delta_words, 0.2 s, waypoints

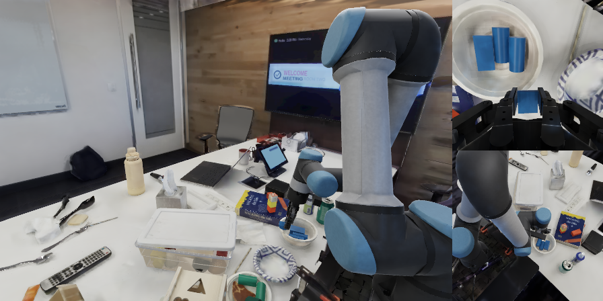R 262 551 718, -15 99 1, -33 -5 -94, 27. Camera 662, 1 34 94, 100 -3 0

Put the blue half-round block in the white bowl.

R right 37 down 28 away 41 tipaway 2 ccw 11 tipleft 4 close 27
